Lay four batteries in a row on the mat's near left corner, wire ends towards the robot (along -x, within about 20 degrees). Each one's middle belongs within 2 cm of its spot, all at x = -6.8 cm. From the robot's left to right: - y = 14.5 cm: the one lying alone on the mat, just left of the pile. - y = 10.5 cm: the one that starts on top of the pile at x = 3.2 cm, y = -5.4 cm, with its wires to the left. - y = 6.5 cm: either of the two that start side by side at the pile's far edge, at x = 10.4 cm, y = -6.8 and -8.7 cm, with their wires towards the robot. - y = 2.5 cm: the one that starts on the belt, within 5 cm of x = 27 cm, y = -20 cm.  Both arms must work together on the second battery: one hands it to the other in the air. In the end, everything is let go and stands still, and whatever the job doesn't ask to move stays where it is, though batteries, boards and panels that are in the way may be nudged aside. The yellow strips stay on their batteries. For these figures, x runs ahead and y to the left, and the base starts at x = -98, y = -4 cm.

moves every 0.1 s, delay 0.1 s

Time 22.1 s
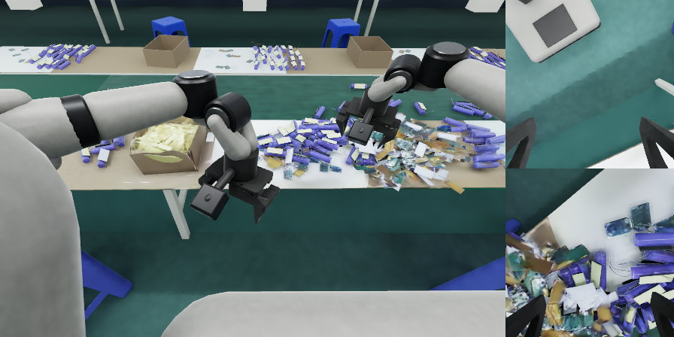C546 R571601378507599510415500553089e602539293 L492600322491599485413500549089e428535292

B519501501
B519502500
B519502500
B519502501
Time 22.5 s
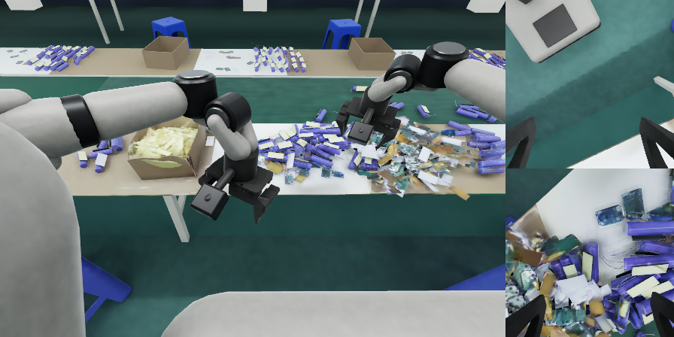C546 R571601378507599510415500553089e602539293 L492600322491599485413500549089e428535293

B520502501
B520502501
B520502500
B519502500
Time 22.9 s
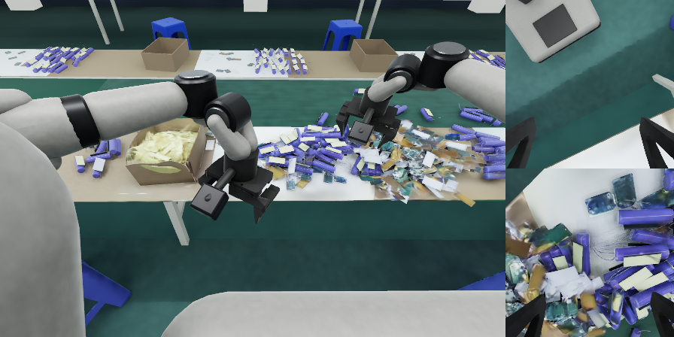C546 R571601378507599510415500553089e602539293 L492600322491599485413500549089e428535292

B519502501
B519502501
B519502501
B520502500
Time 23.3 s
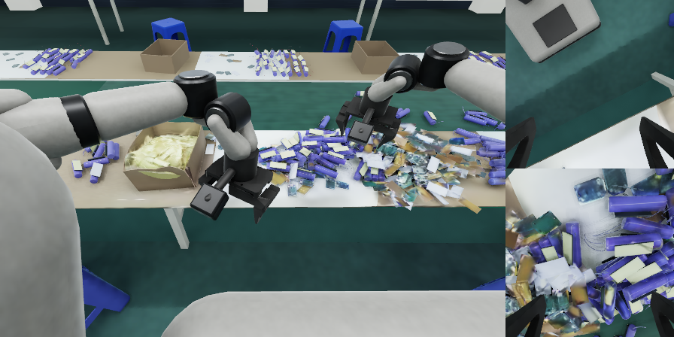C546 R571601378507599510415500553089e602539293 L492600322491599485413500549089e428535293

B520501500
B520501500
B520501501
B519502501
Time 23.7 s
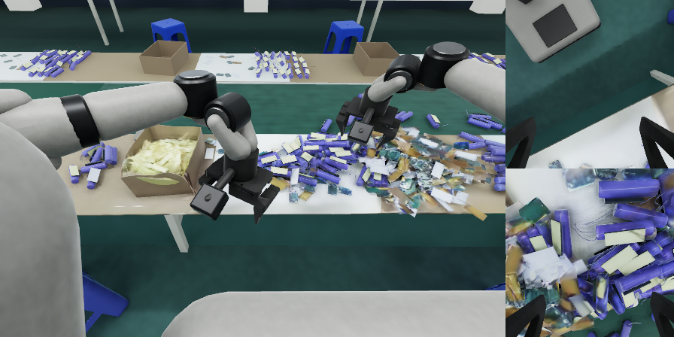C546 R571601378507599510415500553089e602539293 L492600322491599485413500549089e428535292

B519502500
B519502500
B519502501
B519502501
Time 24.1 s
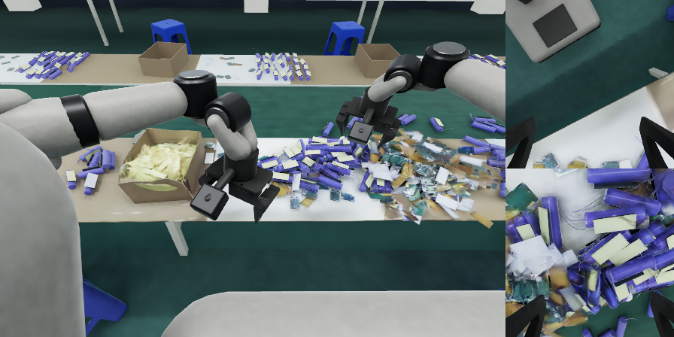C546 R571601378507599510415500553089e602539293 L492600322491599485413500549089e428535293

B519502501
B520502500
B520502501
B520502501
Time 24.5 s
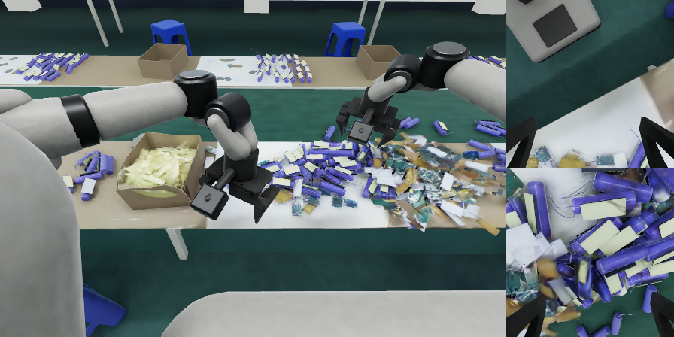C546 R571601378507599510415500553089e602539293 L492600322491599485413500549089e428535292

B520502501
B519502501
B519501500
B519501500
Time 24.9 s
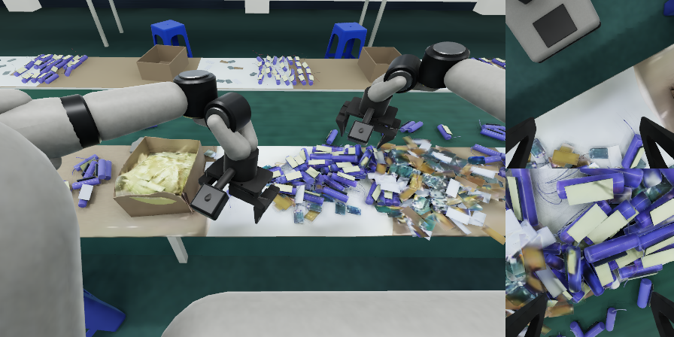C546 R571601378507599510415500553089e602539293 L492600322491599485413500549089e428535293

B519501501
B519502501
B520502500
B520502500
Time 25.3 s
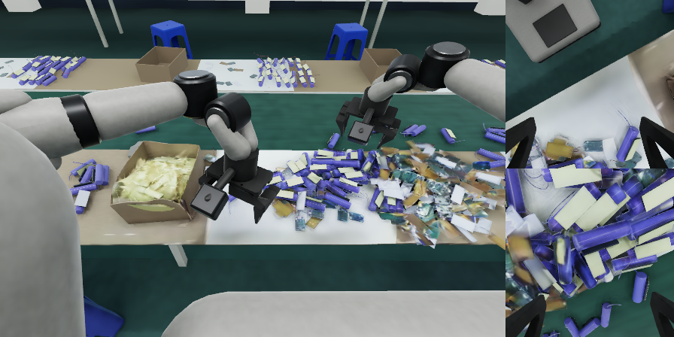C546 R571601378507599510415500553089e602539293 L492600322491599485413500549089e428535293

B520502501
B520502501
B519502501
B519502501
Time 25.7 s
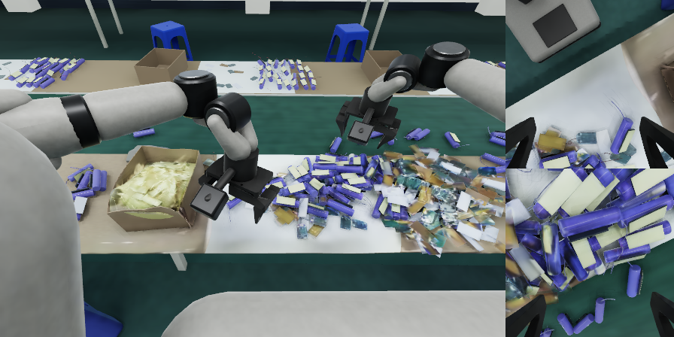C546 R571601378507599510415500553089e602539293 L492600322491599485413500549089e428535293

B519502500
B519502500
B519502501
B519502501
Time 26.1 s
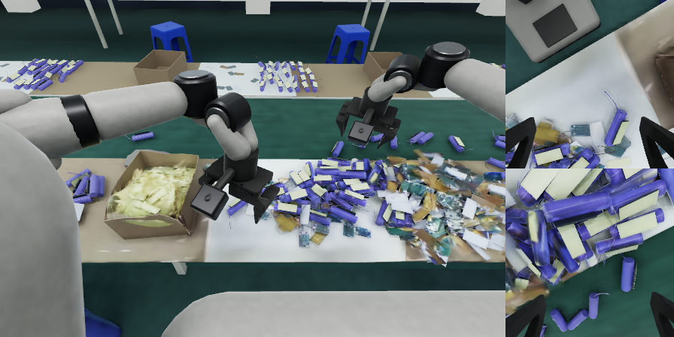C546 R571601378507599510415500553089e602539293 L492600322491599485413500549089e428535293

B520501501
B520501501
B520501500
B520502500
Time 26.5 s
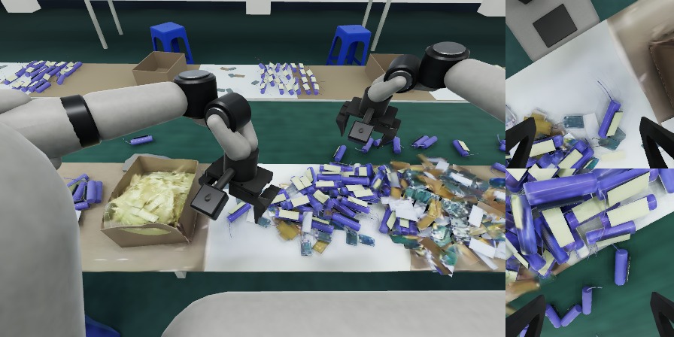C546 R571601378507599510415500553089e602539293 L492600322491599485413500549089e428535292

B519502500
B519502501
B519502501
B519502501
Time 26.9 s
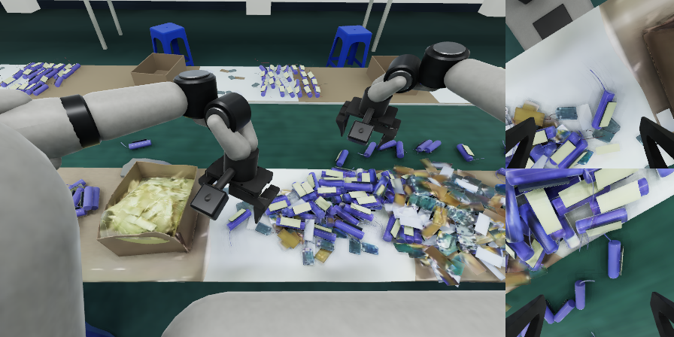C546 R571601378507599510415500553089e602539293 L492600322491599485413500549089e428535293

B520502501
B520502500
B520502500
B519502501
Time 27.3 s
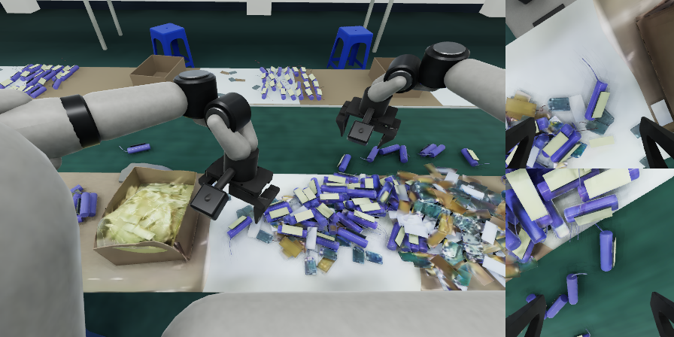C546 R571601378507599510415500553089e602539293 L492600322491599485413500549089e428535292

B519502501
B519501501
B519501500
B520501500
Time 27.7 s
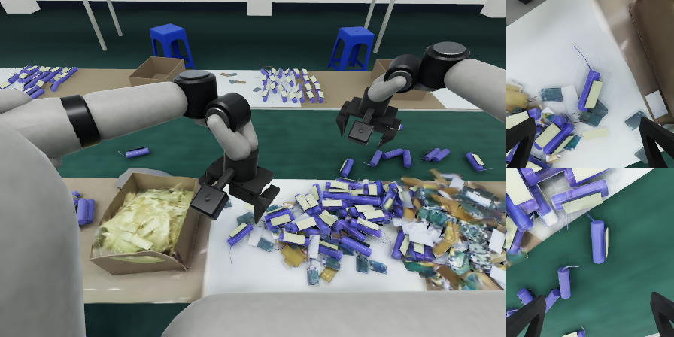C546 R571601378507599510415500553089e602539293 L492600322491599485413500549089e428535293

B520502501
B520502501
B515502500
B509501500
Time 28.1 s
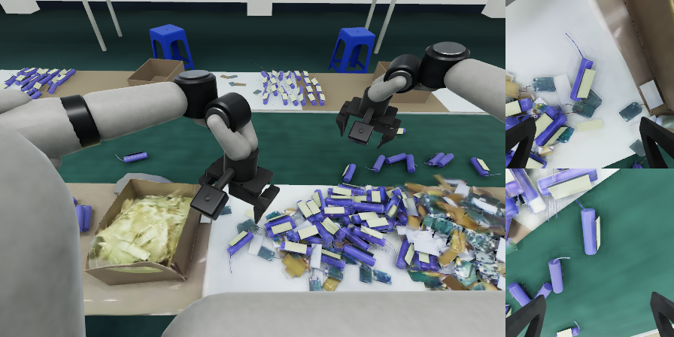C546 R571601378507599510415500553089e602539292 L492600322491599485413500549089e428535292

hold
hold
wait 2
R499509499499499500495 L501508498500506500495
R498518497499497501495 L502517496500511500495
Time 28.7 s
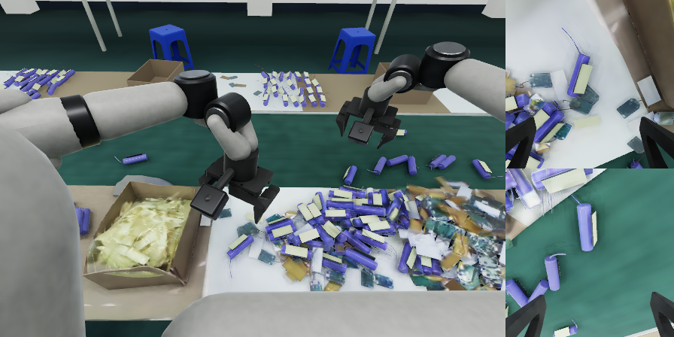C546 R571601378507599510415501553088e601540293 L493600322491599486414500552087e429536293

R497530495499496501491 L503529492500516501491
R497540491497496502491 L503536490499518501491e514514510
R497538491497497502491e495511502 L505532490499517500491e514510509
R497533492497497501491e495509502 L504523494500514500491
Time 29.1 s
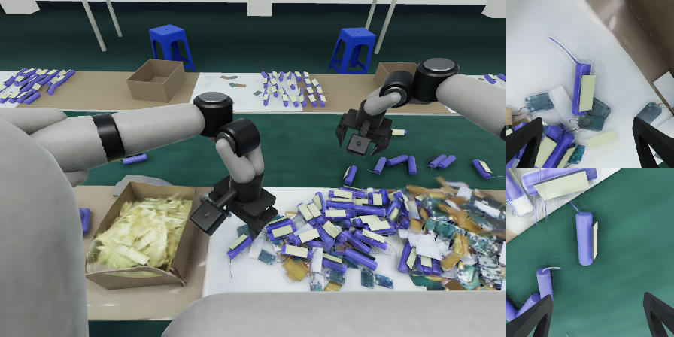C546 R570613376505600509413500549074e601544293 L493614318486598487429499570074e432542296

R497516497499498500491 L504509500501507499491
R498504500500500501491 L502505499499502499491
R499500500500500501491 L500500501500500500491
R500500500500500501491 L500499501500500500491
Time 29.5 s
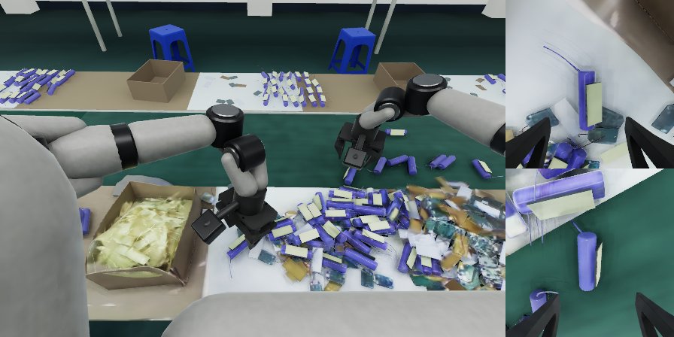C546 R570617375505600508412501547062e600545293 L494616318486598489434499575062e434544297

R500501500500500500491 L500499501500500500491
R499501500500500500491 L500499501500500500491
R500501499500500500491 L500499500500500500491
R499501499500500500492 L500499500500500500493
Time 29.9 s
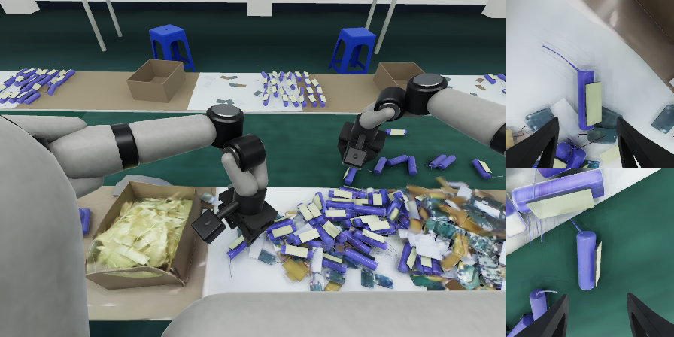C546 R570617375505600508412500547048e600545293 L494616318486598488434499575047e434544297

hold
hold
hold
hold
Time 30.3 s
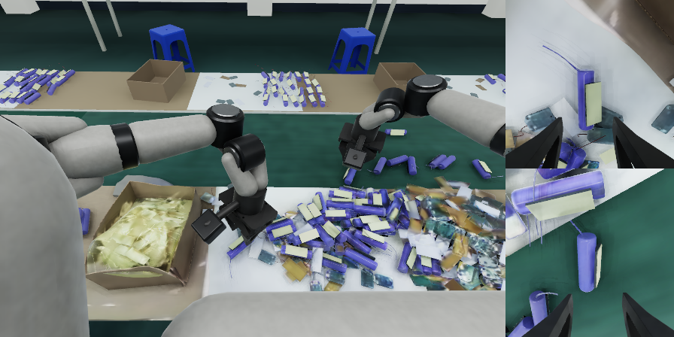C546 R570617375505600508412500547042e600546293 L494616318486598488434499575042e434545297

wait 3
R500509499 L499509500
R499520498 L498519500
R498525497 L497525497
R499524499 L497523496
R501516501 L498515498e500502499
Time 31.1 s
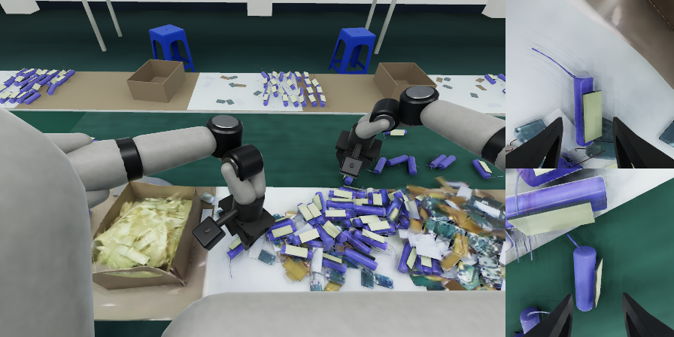C546 R569624374505600508412500547042e599549293 L494623318486598488434500575042e435549296

R500510500 L498510499e500494501
R499502501500500501495 L499503500501499500495
R500500501500500501495 L500500501501498500495
R500500501499500501491 L501499500500499500491
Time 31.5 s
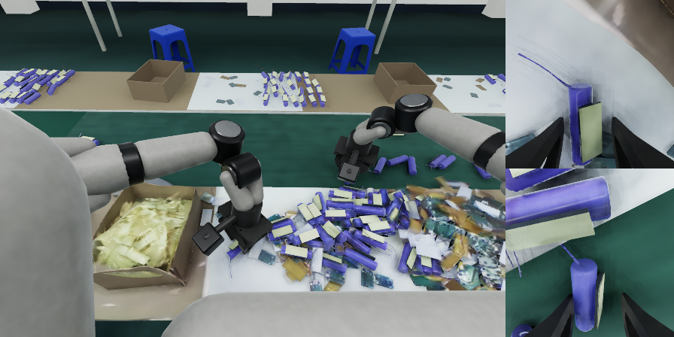C546 R569628375505600508412500547038e598551294 L493626318487598489434499575039e435550296

R500500500499500500491 L501499499500499500491
R500499500500500500491 L501499499500499500491
R500498500500500500491 L501499499500499500491
R500498500500500500491 L501499499500500500491
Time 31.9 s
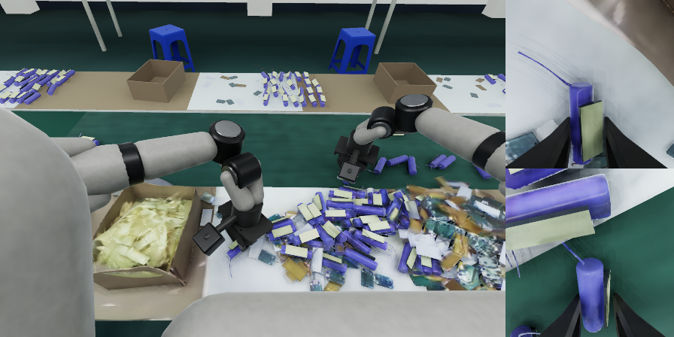C546 R569628375504600508412500547023e597551294 L493626318487599489434499575025e435550296

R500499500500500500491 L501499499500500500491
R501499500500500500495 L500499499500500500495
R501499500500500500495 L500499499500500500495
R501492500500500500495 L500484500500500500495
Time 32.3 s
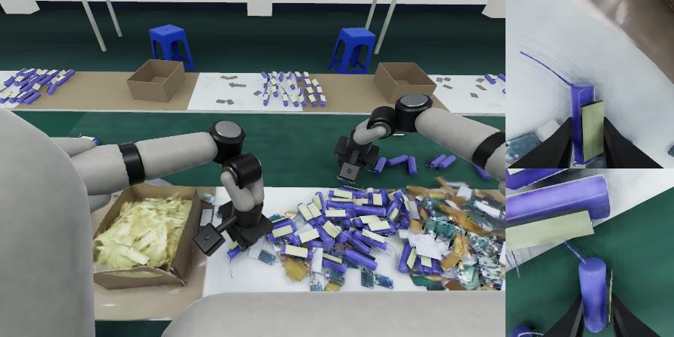C546 R569628375504600508412500547023e597551294 L494626318487599489434499575024e434549296

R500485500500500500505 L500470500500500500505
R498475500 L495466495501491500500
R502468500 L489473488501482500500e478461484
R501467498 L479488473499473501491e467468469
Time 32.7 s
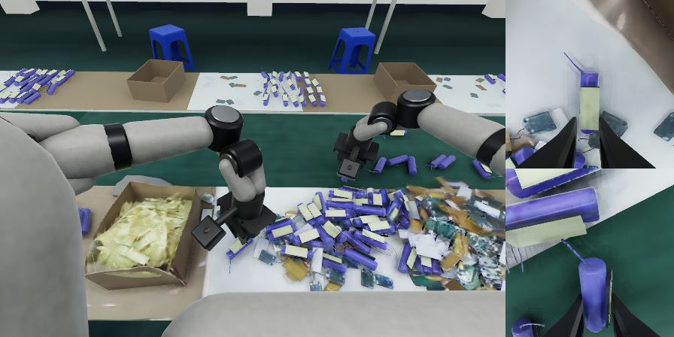C546 R567623374502600507411499546023e599549294 L494617315488599488428500569018e432541295

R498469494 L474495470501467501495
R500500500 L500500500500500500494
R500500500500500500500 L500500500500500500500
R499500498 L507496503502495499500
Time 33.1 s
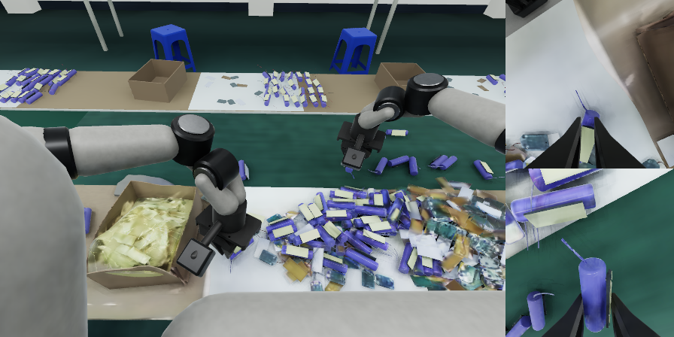C546 R568616374504600508412500547023e601545292 L489616309491598485414500552010e423534286

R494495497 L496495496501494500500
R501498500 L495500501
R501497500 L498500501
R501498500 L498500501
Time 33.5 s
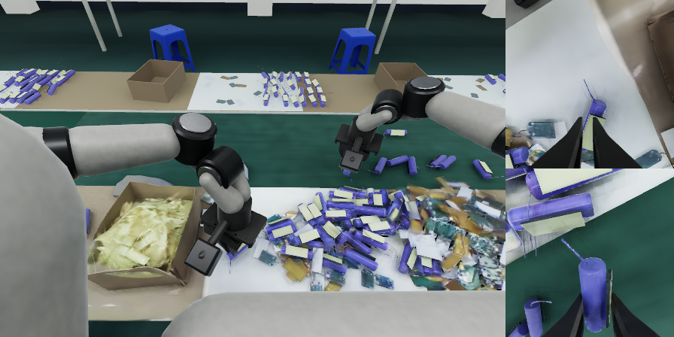C546 R566617373502600507411499546023e601546292 L490615309492599487412500548008e423535287

R501498500 L498500501
R500498500
R500498500
R500498500
R500498500
R500498501
R499498501 L502501510499509500529
L506502519499519501529
L513501525500524500519
L516498524500524500500
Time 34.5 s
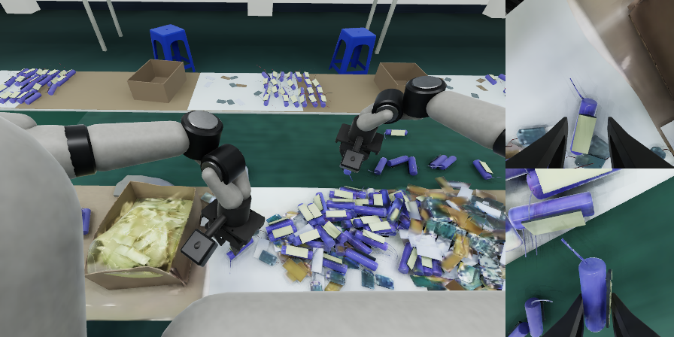C546 R567617373502600507411499546023e601545292 L489617312488598486420499561035e427537291

L510497517501514500500
L507496508501505499500
L503496502
L502497501
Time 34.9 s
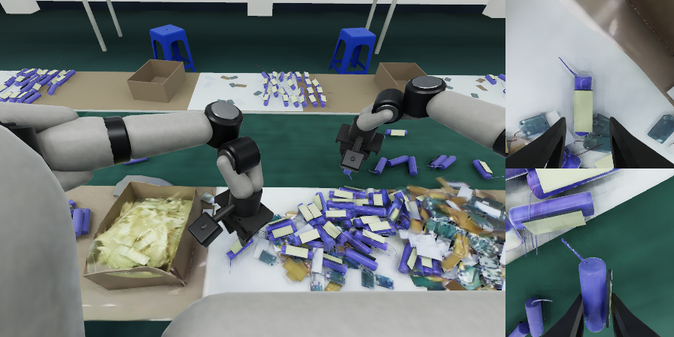C546 R567617373502600507411499546023e601545292 L493617317486598488431500572037e433540297

L502497501
L502496501
L501497500
L501498500
L501498500
L501498500
L501498500
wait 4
L501509499
L502520499500499500500
L501526495
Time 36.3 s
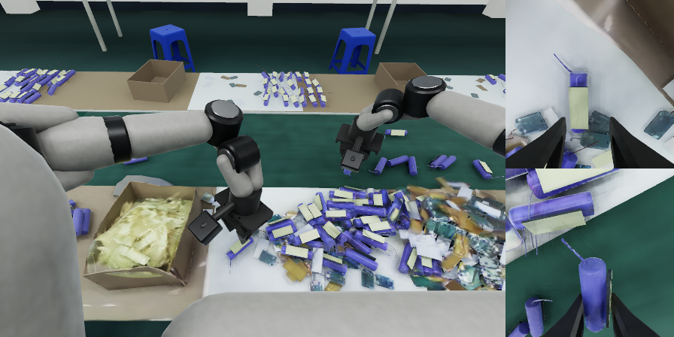C546 R567617373502600507411499546023e601545292 L493618319486599489432498573037e434541297

L500525494
L498517497e501507499
L499512497e501501500
L499506499500499501495
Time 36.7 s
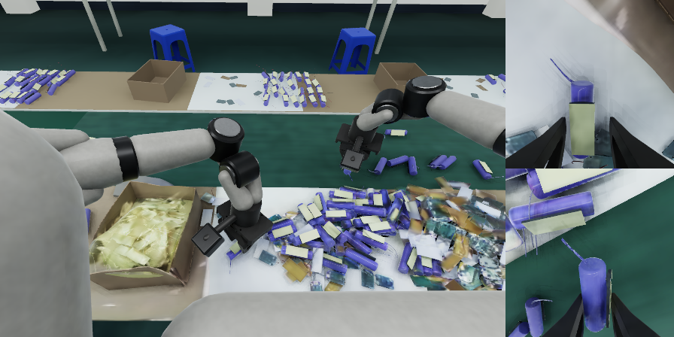C546 R567617373502600507411499546023e601545292 L493626317487599489432500573037e434547296

L499503500500499501495
L499502499500499501491
L499502499500499501491
L499502499500499501491
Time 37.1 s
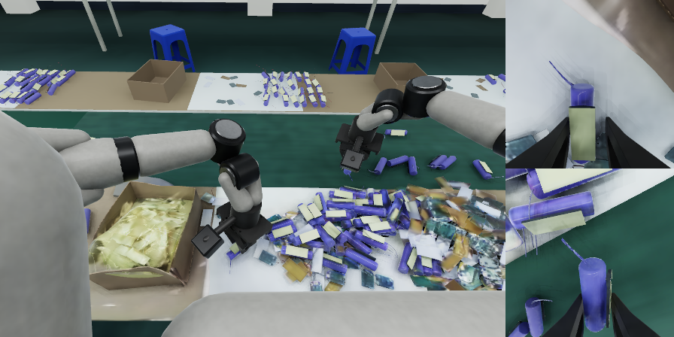C546 R567617373502600507411499546023e601545292 L493626317487599489432500573027e434547296

L499502500500499501491
L499501501500499501491
L499500500500499500491
L499500500500499500495
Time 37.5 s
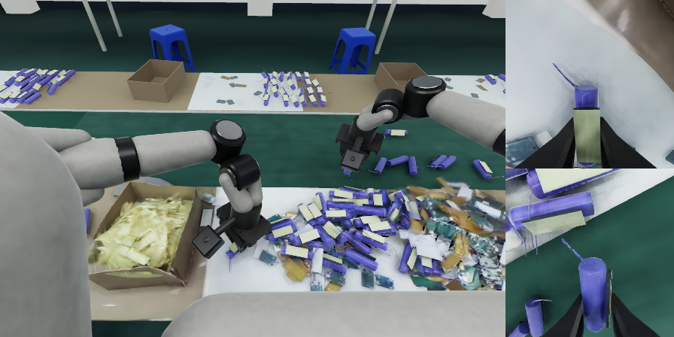C546 R567617373502600507411499546023e601545292 L493627317487598489432499573019e434547296

L500500500500500500495
L501499500500500500495
L500499500500500500505
R500497498 L499486500
R499494497 L500472500
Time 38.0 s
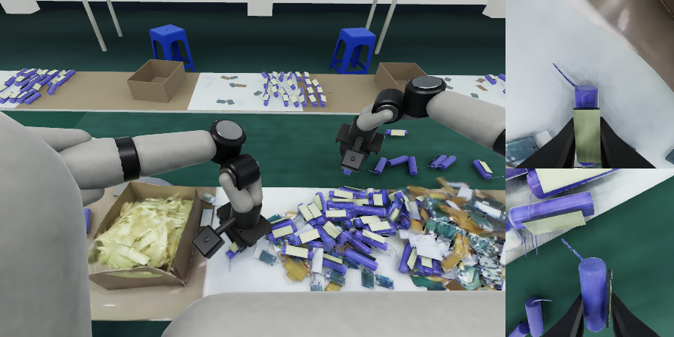C546 R567617373502600507411499546023e601545292 L493626317487598488431499573019e434545296

R497490495 L496466493501492500500
R499489493 L491470487502484500500
R500488491 L481485472499474500500
R500486491 L476495467499468501500
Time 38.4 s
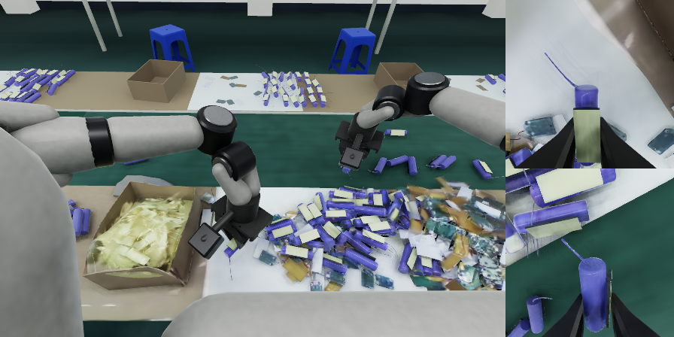C546 R565613371501600508411497546022e602543291 L491616313489599487420499560019e428535291

R499487491 L475499462499465500500
R499488492 L477500459498465499500
R500491493 L479500466499470500500
R501493494 L482499472499474500500
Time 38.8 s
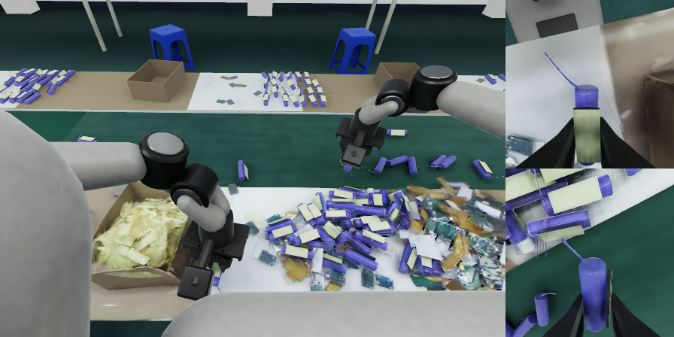C546 R563609368501600508411497546022e605540289 L482616300496599484401499517019e416527275

R501496496 L491498484499486499500
R502498497e500492499 L498498492499496499500
R502499498e500493500 L502499498e502495501
R502498500 L502499499e502495502
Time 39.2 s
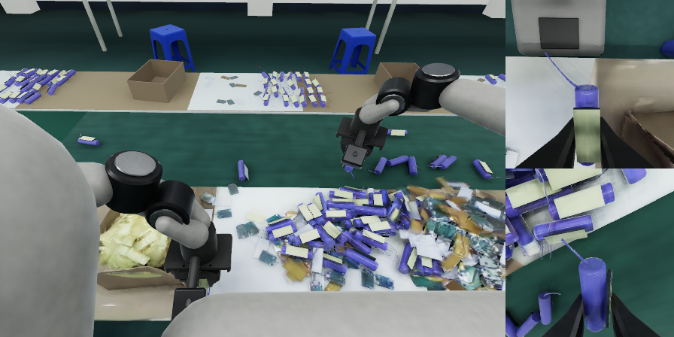C546 R563608366503600507411499546022e605538288 L479617294499598483400499499019e413522266

R503498502 L501497501
R502499501 L502497502
L502498501
L501498500
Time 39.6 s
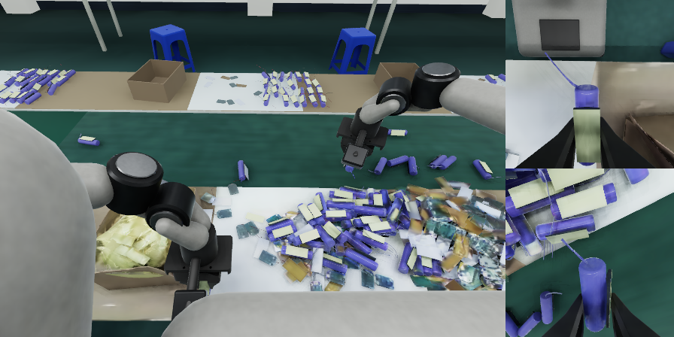C546 R564607367503600507411499546022e605538288 L479617293499598482400499499019e413521266

L501498499
L501498499
hold
hold
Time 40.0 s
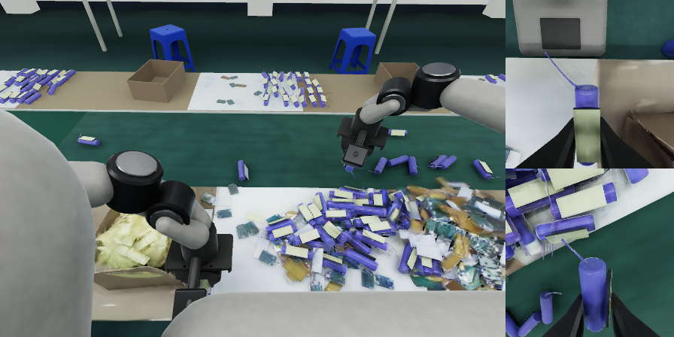C546 R564607367503600507411499546022e606538288 L479616294499599483400499499019e414521266

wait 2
R493499490500498500500 L501511501502501500500
R485499479500496500500 L501523502503503500500
R470500461500493500500 L500528500
R462499451500491500500 L501525497
R459500445500490500500 L501513498
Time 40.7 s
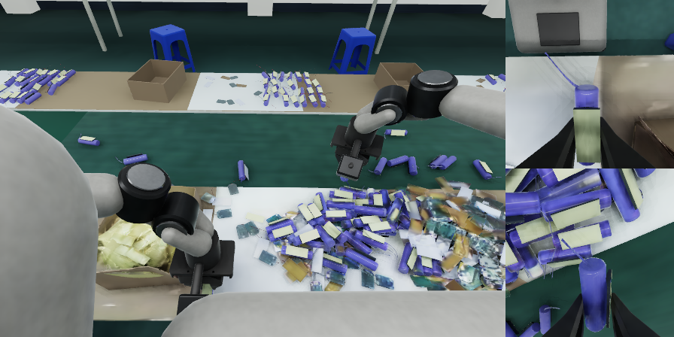C546 R556608356502600507409499541022e608536284 L479624295499599486400499502019e414525269

R462499447501490499500 L500505497
R461498446502490499500 L500501499500500500514e503494502
R460498445501490500500 L500501499500500500510e503494502
R460498445501490500500 L499499503501500501506
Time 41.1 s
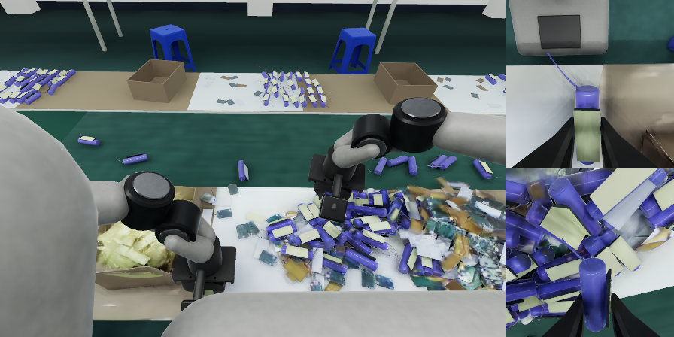C546 R539608334500600508404498529022e610534280 L480626294499599484400500502025e414527270

R462499446501490498500 L499499503
R460499444501490499500e490500509
R457499443500490500500e485501516
R457496450502489500500 L500486500
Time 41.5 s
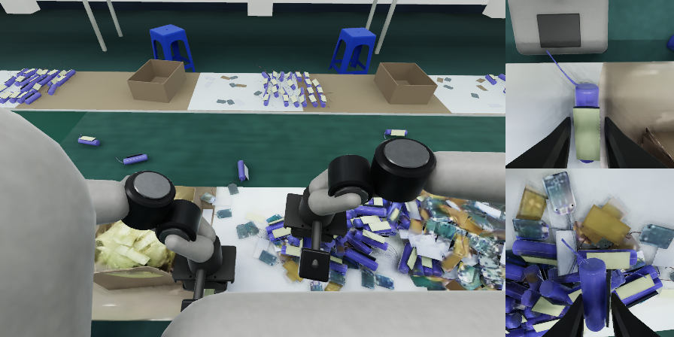C546 R525611310501600507402500518022e609536280 L480626294499599485400500502028e415526270

R457495456503489500500 L499473500
R471513465500492500500e477509522 L500462503501500497512
R481523480501495501500e480504518 L498459506501500494512
R494529499 L498453524503499483508e500467478
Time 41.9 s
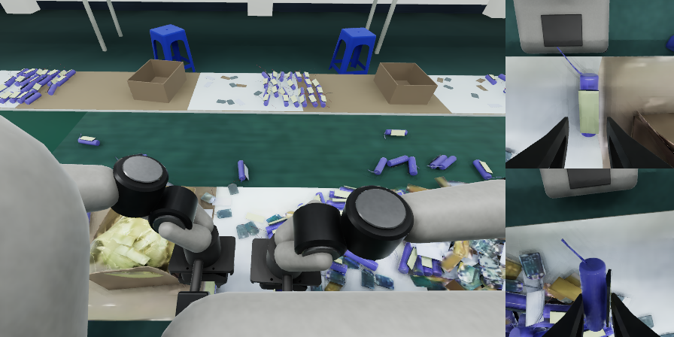C546 R512614293500600508400500506022e601541287 L480617295502599485400502501035e414520267

R496527502 L499450536504498473500e500471479
R495522500 L493449546505496471500
R496519496e491503507 L494451542504497471500
R495509498e492497507 L496461530502498476500
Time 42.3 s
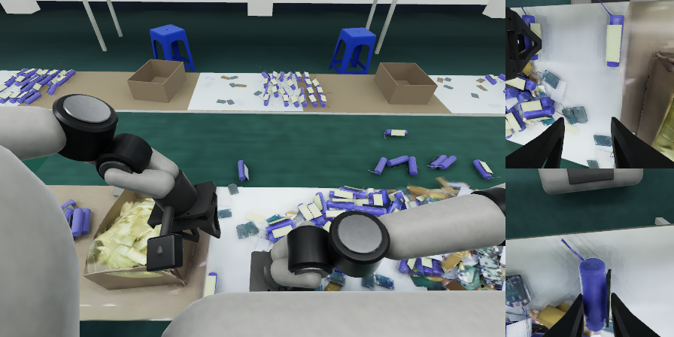C546 R512625295501599510400500506022e598543290 L480596310538592492408538500039e414511260

R497501499 L496472523501498482500
R498499500 L498488508499500490500
R499499499 L498498500
L500501496
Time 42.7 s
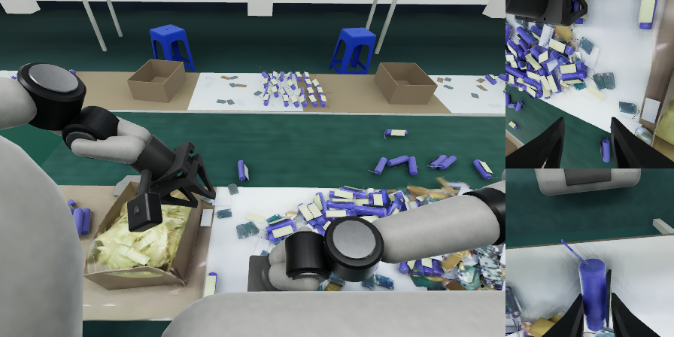C546 R511627294500599510400500506022e597543291 L479587319557582496418557499039e414510260

L500500497
L500500497
L500500497
L500500498
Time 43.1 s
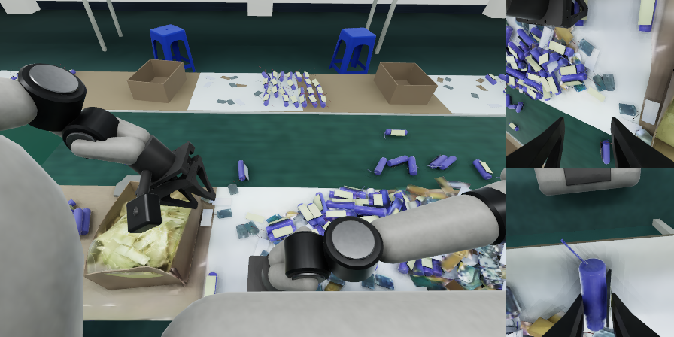C546 R511627294500599511400500505022e596543291 L479587319557582495418557499039e414511260

hold
hold
hold
R500499499499500500514
R500499500500500500512
